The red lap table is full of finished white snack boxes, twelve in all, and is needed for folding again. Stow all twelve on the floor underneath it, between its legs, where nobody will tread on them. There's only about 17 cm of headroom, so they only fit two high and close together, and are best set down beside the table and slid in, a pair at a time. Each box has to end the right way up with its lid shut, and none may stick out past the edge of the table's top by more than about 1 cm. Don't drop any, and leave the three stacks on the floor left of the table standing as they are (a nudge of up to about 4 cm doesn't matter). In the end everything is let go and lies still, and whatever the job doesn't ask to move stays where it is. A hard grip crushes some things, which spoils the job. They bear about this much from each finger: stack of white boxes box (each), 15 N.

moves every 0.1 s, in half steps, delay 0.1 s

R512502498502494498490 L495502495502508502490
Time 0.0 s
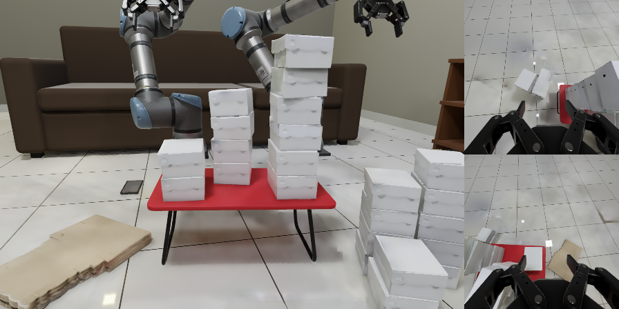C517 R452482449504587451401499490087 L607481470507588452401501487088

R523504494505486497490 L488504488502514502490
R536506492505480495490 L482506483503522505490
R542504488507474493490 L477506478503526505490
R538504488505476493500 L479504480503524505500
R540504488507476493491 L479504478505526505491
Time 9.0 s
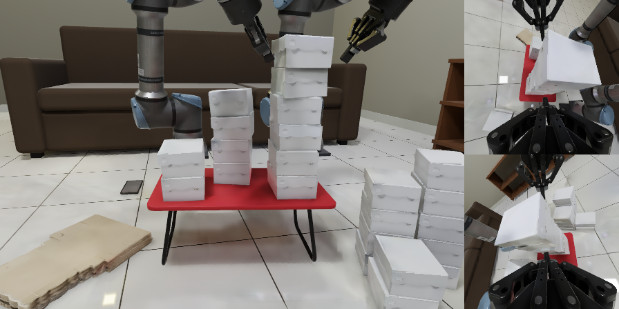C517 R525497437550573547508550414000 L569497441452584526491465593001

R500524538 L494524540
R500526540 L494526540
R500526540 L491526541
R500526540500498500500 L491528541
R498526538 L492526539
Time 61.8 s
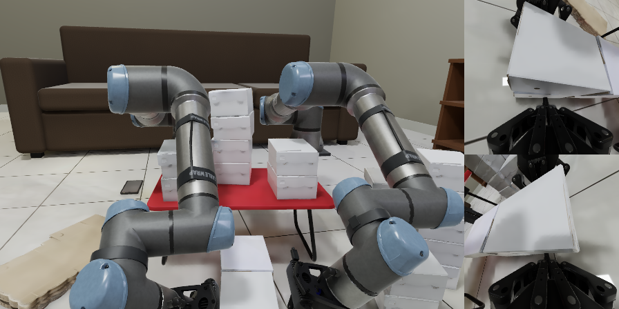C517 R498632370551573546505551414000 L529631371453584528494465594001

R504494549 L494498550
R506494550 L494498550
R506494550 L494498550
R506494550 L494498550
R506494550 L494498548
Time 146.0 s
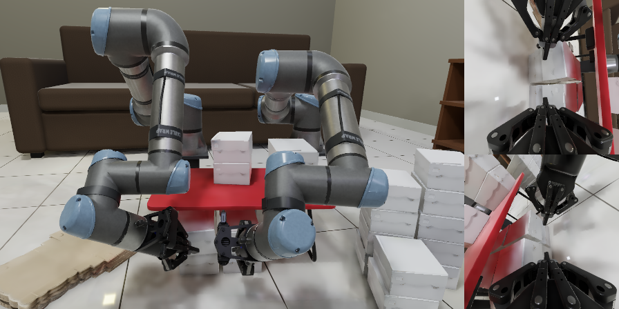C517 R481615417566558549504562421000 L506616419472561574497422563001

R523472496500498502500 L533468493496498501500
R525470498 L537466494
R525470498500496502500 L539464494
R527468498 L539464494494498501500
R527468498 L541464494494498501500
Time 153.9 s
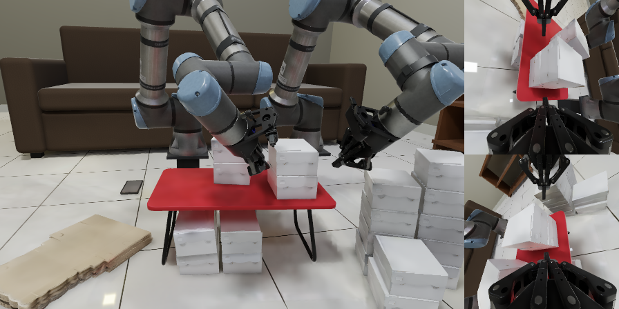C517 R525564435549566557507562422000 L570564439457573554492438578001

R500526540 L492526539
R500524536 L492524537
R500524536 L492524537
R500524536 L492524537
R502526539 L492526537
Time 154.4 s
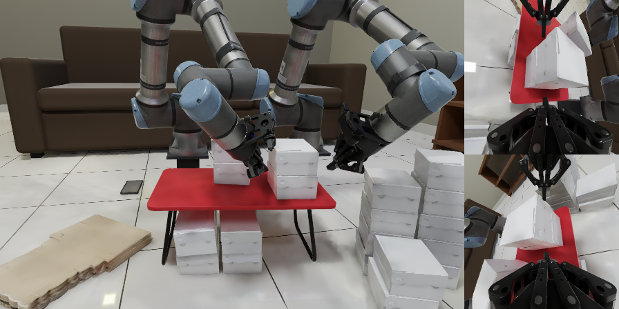C517 R525568441549566557507562422000 L569568444458573554493438578001

R502526539 L492526539
R502526541 L494526540
R502526541 L494526540
R502526541 L494526540
R502524537 L492524535
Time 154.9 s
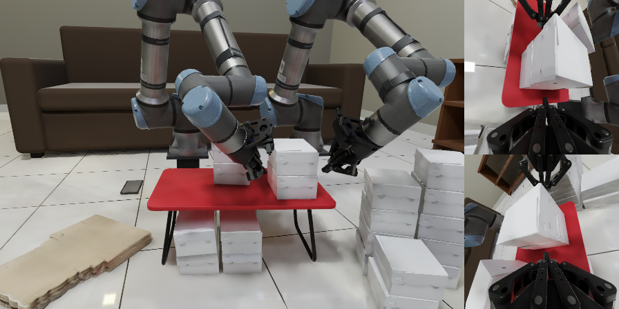C517 R525572447549566557507562422000 L568572450458573554493438578001

R505524535 L490524535
R507522533498502500500 L489522533498502500500
R507522533 L489522531
R506516525 L490516525
R511512520 L487512518
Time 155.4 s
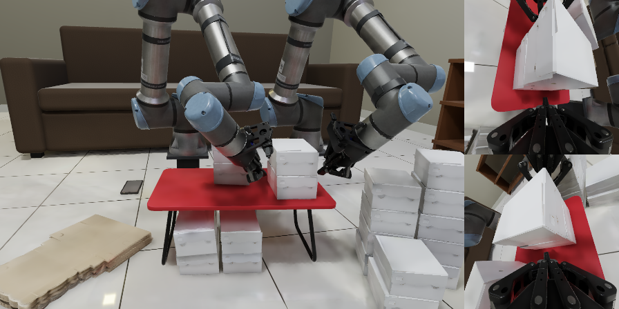C517 R526576452550566556507562422000 L566575455458573554493438578001

R516510515 L482510513
R515506510 L484506510
R517504507 L481504505
R519502505 L481502503
R518502503 L482500501
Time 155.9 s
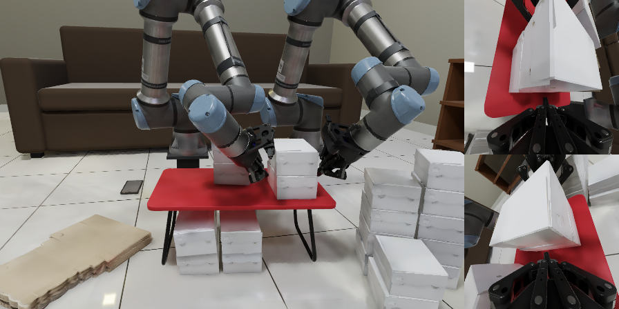C517 R528577454550566556506561421000 L564577457458573554493438579001

R518502503 L482500499
R514502502 L484500499
R512502500 L486500500
R510502500 L490500500
R506502499 L494500499
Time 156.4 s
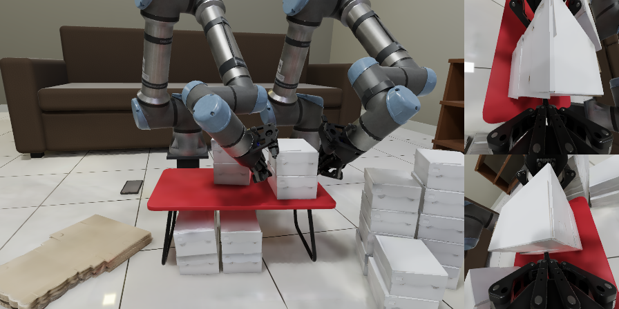C517 R530577455550566556506561421000 L562577457458573554493439579001

R504498499 L496496499
R504494499 L496492499
R504482499 L496480499
R504470499 L496468499
R504462499 L496462499
R504468499 L496468499
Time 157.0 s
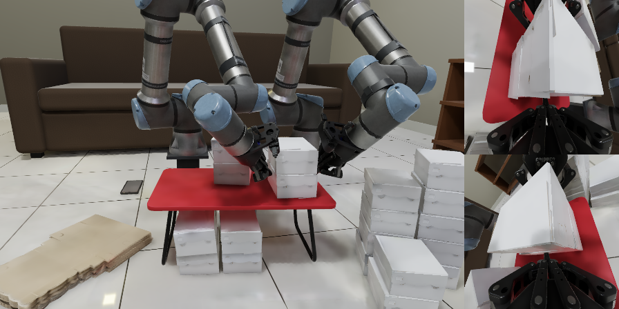C517 R530576455550566556506562421000 L562575457458573554493439579001

R504476499 L496478499
R504486499 L496486499
R504492499 L496492499
R504494499 L496496499
R504496499 L496496499
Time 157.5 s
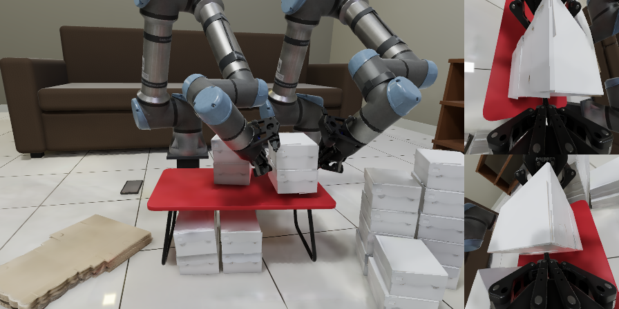C517 R530573455550566556506562421000 L562572457458573554493439579001

R504496499 L496498499
R505496497 L496498499
R505498497 L496498499
R505498497 L496498499
R505498497 L496498499
R504498499 L496498499
R504498499 L496498499
R504498499 L496498499
R504498499 L496498499
R504496486 L496496487
R504494474 L496494477
R504490464 L495492465
R503490456 L494492459
R502490452 L493492454
R502490450500502498500 L493492452
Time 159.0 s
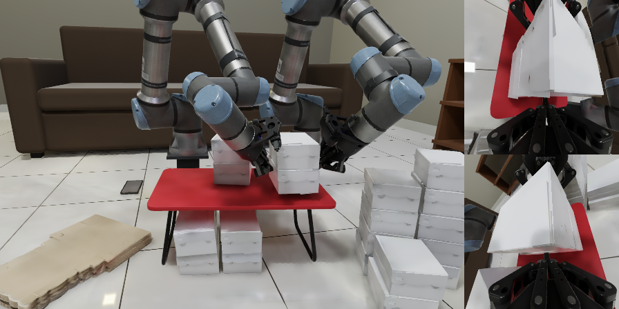C517 R530572452550567556506561421000 L562571454459574554493439579001

R502490450 L494492450
R503492456 L495492457502502502500
R503492456 L495492457
R503492456 L495492457
R503492454 L493494454
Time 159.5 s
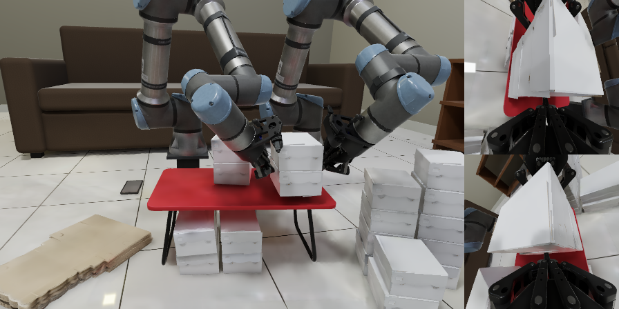C517 R530570445550566556506562421000 L562570447459573554494439579001

R502492452 L493494452
R502492450 L494494450
R502492450500502500500 L494494450
R502494450 L494494450
R503494456 L493494456
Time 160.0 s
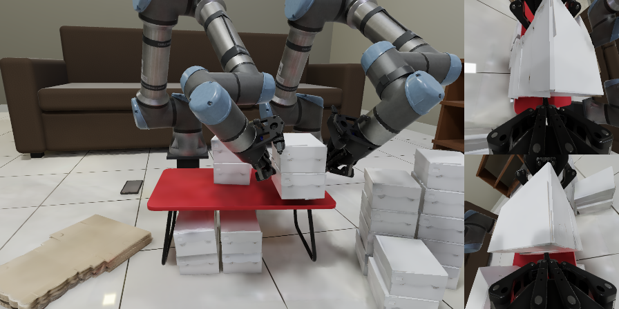C517 R530569438550566556505562421000 L562569440459573554494438579001

R503496456 L493496456
R503498454 L493498456500502500500
R504498452 L493500454
R502500450 L493500452
R502500450500502498500 L494500450
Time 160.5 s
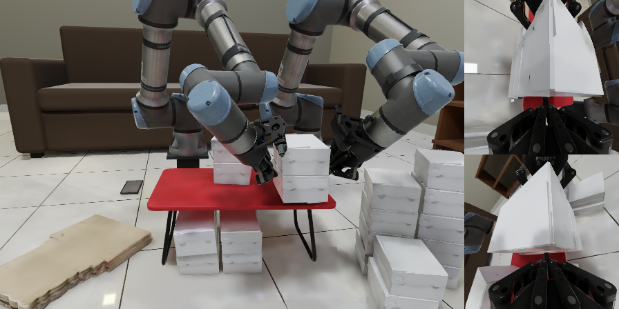C517 R530569432550566555505562422000 L562568433459573554494439579001

R502500450 L494500450
R502500450 L494500450
R503500456 L493502456
R503502456 L493504456
R503504456 L493506456500502502500
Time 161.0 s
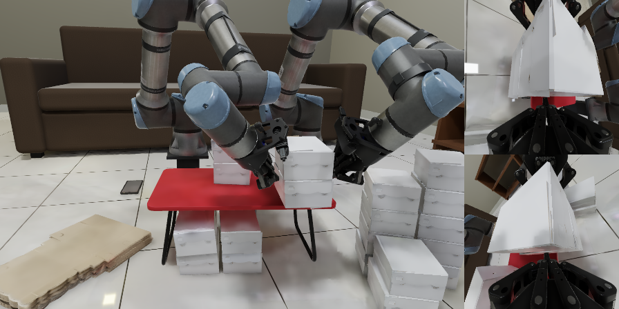C517 R530569425551566555504562422000 L562568426460573555495439579001

R503506454 L493508454
R504508452500502498500 L493508452
R502508450 L493510452
R503508454 L493510456
R503512456 L492514458
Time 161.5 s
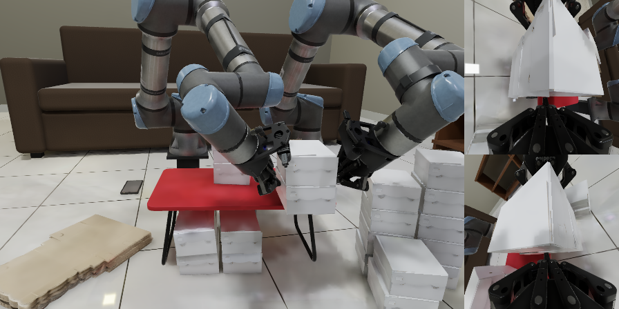C517 R530569418551566555504562422000 L562569419460574555496439579001

R503516458 L492518458
R503520458 L492522458
R502522460 L492524462
R502528464 L492528464
R501532466 L491534468
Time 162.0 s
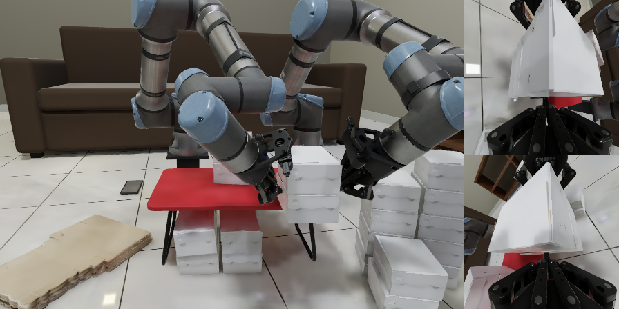C517 R530572412552566555504562422000 L562572413460574555496439579001

R501536468 L491538470
R502536472 L492538474
R502540476 L491540478
R501542480 L491542482
R503546482 L492546485
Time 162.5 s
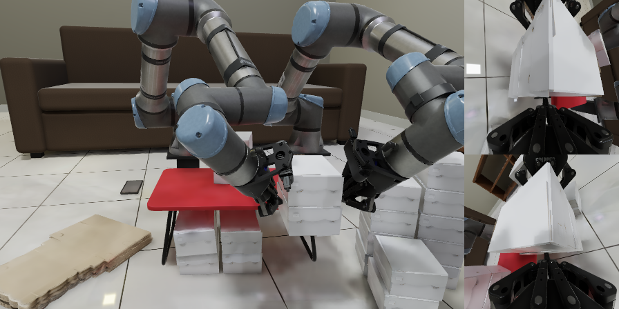C517 R530577408552566555504562422000 L562577409460573555496439579001

R503548484 L492548487
R502548486 L492550489
R502540488 L491540491
R502540490 L491540493
R501540492 L491542494
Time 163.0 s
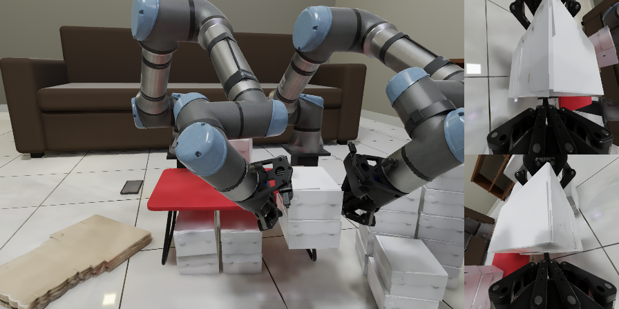C517 R530584406552566555504562422000 L562583407460573555496439579001

R501544492 L491546494
R501548492 L490548496
R501550492 L490550496
R501550492 L490552496
R501550492 L490552498
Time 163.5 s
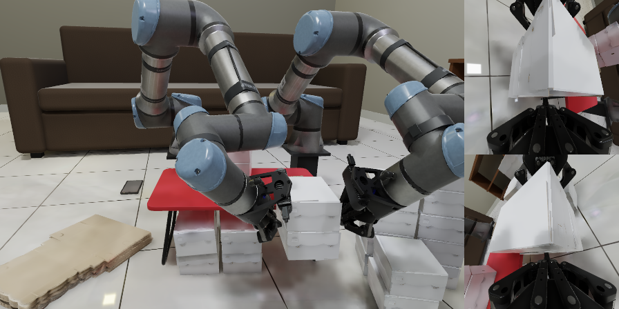C517 R530590405552566555504562422000 L562590406460574555496439579001

R501542494 L490546498
R501544494 L492546499
R503544496 L492546501
R503546496498498500500 L492548501
R503548496 L492550501
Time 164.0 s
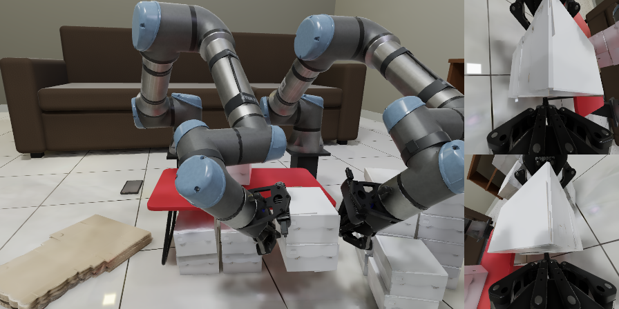C517 R530597404552566555504562422000 L561596405460574555496439579001

R501550496 L492552501
R503550496 L492554501502498500500
R503552496 L492554501
R503544496 L492546501
R503544496 L492546501
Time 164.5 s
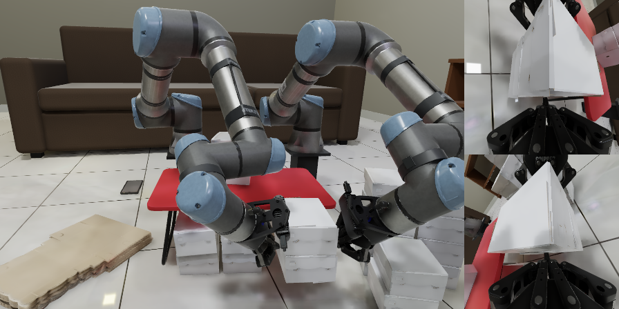C517 R530604404551566555504562422000 L561603405460574555495439579001

R502544498 L491546503
R502546498 L491548503
R502548498 L491550503
R502550498 L491552503
R502550498 L491552503
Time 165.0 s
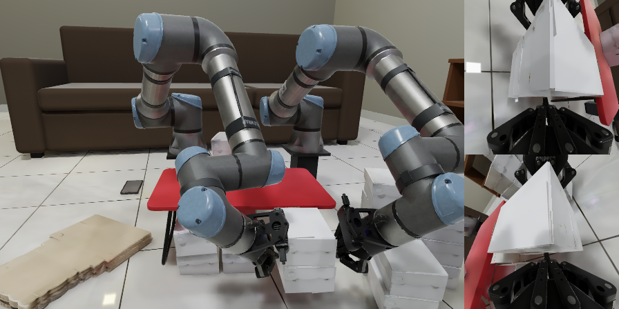C517 R530611404551566555504562422000 L561610405460573555495439579001

R502552498 L491554503
R502544498 L491546503
R502544498 L491546503
R502544500 L491546505
R502544500 L491546505
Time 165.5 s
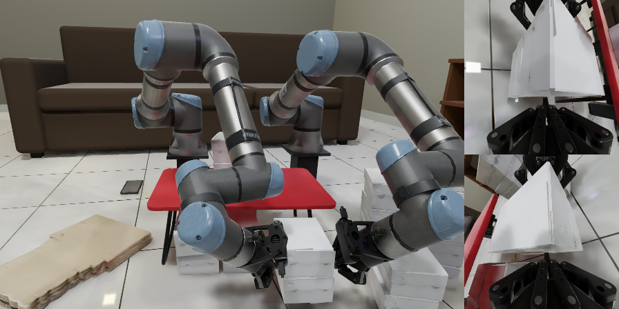C517 R529618404551566555504562422000 L561617405460573555495439579001

R502544500 L491546505
R502542500 L491544507
R502536500 L491538505
R501532504 L491534509
R501528508 L490530513
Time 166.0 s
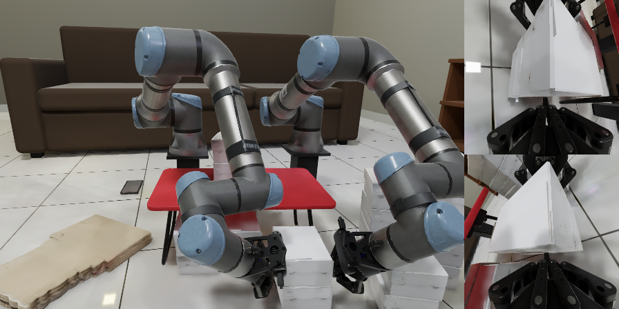C517 R529624404551566555504562422000 L561623406460574555495439579001

R500526510 L492528515
R502524512 L491526517
R502522512 L491524517
R504520513 L492522515
R504516511 L494516513
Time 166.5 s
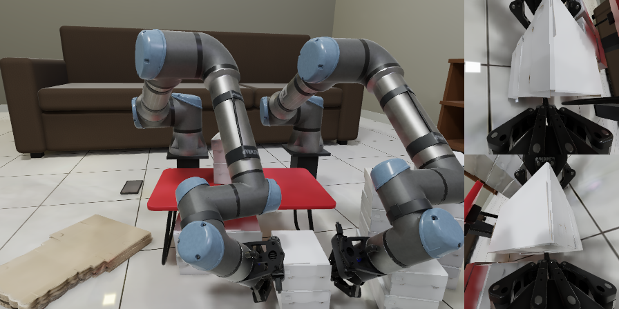C517 R529627406551566555504562421000 L561627407460574555495439579001

R504512511 L494514513
R504510511 L494512513
R504508513 L494510513
R504508513 L494510513
R504506511 L494508513
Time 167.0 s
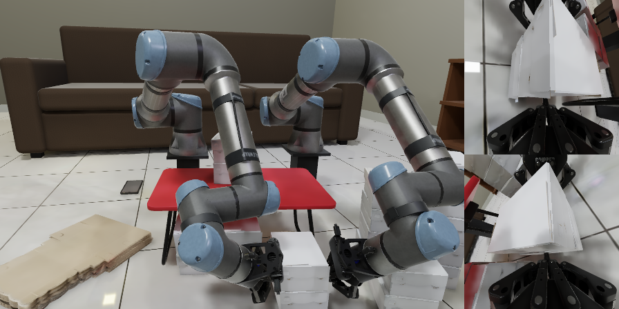C517 R529629407551566555504562421000 L560629409460573555495438579001

R506504511 L494506511
R507504509 L496504512
R507502507 L496502510
R507502507 L497502508
R507500507 L495502507
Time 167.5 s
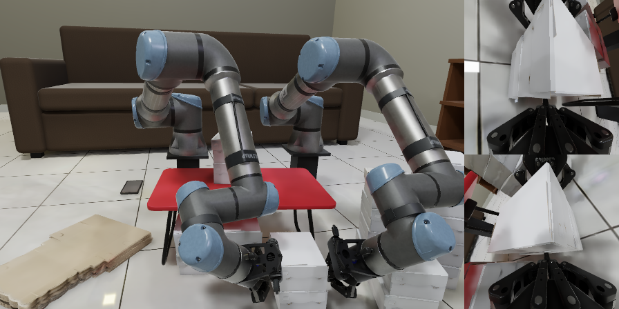C517 R529631409551566555504562422000 L560630411460573555495438578001

R505500505 L495502507
R505500505 L495502507
R505500505 L495500507
R507500505 L495500507
R507498505 L495500505
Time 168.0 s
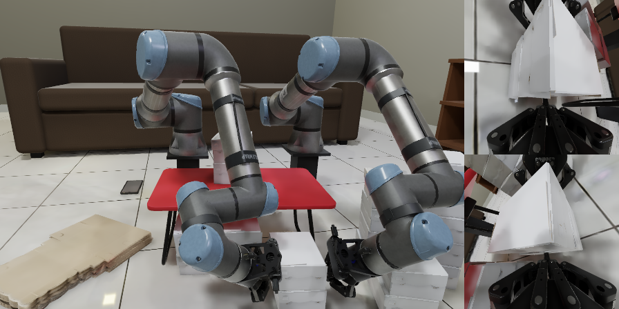C517 R528631410551566555504562422000 L560631412460573555495438578001

R507498505 L497500506
R507498505 L495500505
R506498503 L495500505
R506498503 L495500503
R506496501 L495498503
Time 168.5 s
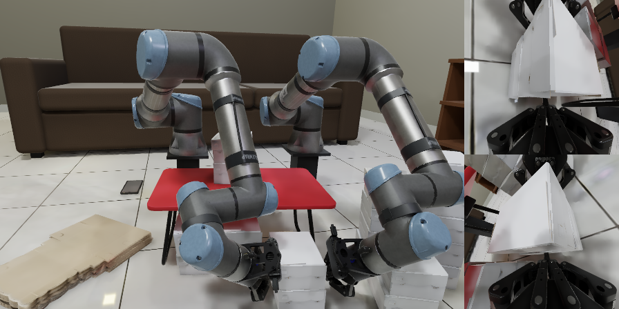C517 R528632411551566555504562422000 L560631413460573555495438578001

R506496499 L496498501
R506496499 L496498501
R506496499 L496498499
R506496499 L496498499
R506496499 L496498499
R507496497 L496498499
R507496497 L496498499
R507496497 L496498499
R507496497 L496498499
R507496497 L496498499
R507496497 L496498499
R495494495 L509496497
R483492493 L519494495
R481492493 L521492495
R473484492 L524484490
R471476493 L525476486
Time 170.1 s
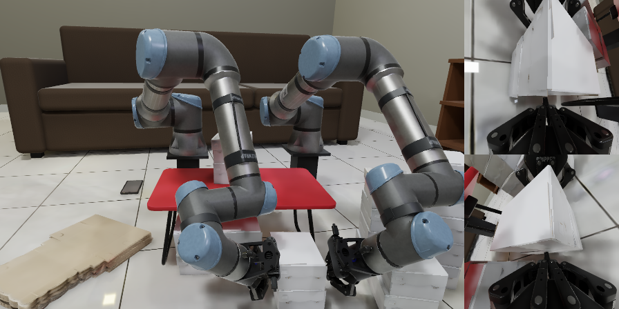C517 R528631411551566555505562422000 L561631413460573555495438578001

R475476494 L518474487
R476470498 L515468482498500502500
R478466499 L511464482
R480460501498502500500 L509460479496502501500
R480458501 L507456479
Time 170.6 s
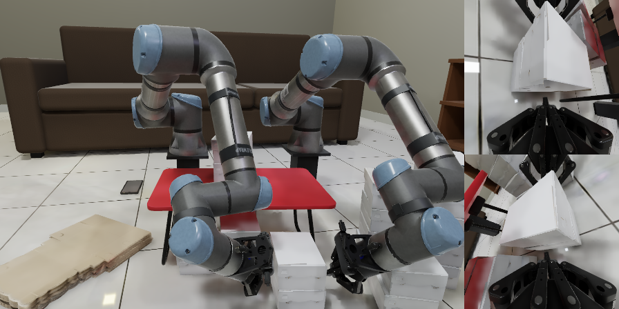C517 R524627411551566555505562422000 L564627411459573555495438579001

R478456501 L506454477
R477454502496502499500 L506452477496504499500
R477454502 L506452477
R480460501 L505458481
R482460501 L503458482
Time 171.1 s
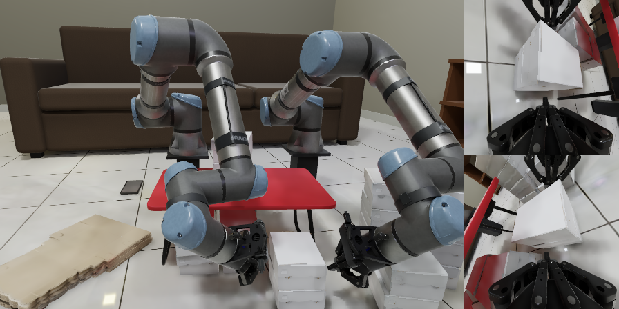C517 R521620411552567554504561421000 L565621408460574554496440580001

R482460501498502500500 L502456486498504500500
R479458503 L502454488
R479456503498504500500 L500452488
R482464501 L500460490
R481464503 L499458494496502499500
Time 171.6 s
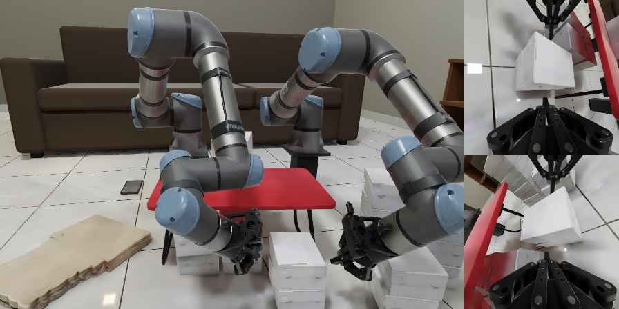C517 R519614412552567553503560420000 L565614406461574554498440580001

R481464503 L498458498
R479460503498502500500 L498454502496504499500
R479460503 L497456504
R479458505 L496456510
R479458505498502502500 L496456514498504502500
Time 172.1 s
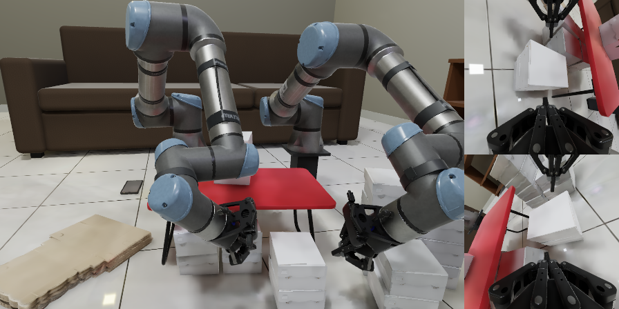C517 R516609412553567552502560420000 L565608405462575554498441581001

R479456507 L493454517
R479456507498504502500 L493454519
R477456506 L493454521498504500500
R481466505 L493464517
R481466505 L493466519
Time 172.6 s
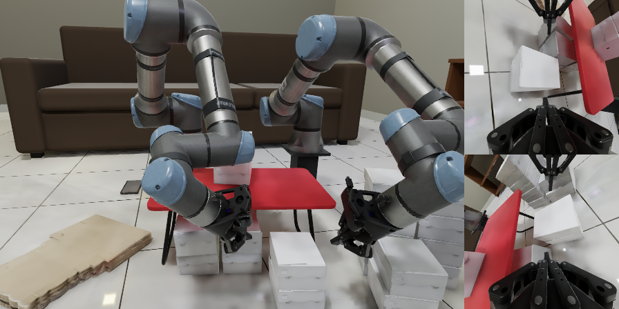C517 R513602413553568550501559419000 L564602408462575553500442582001

R481464505498502500500 L491466521
R481462507 L488464524498502500500
R478458509496502499500 L486462526
R478458509 L485462528498502502500
R476456510 L485462528498504502500
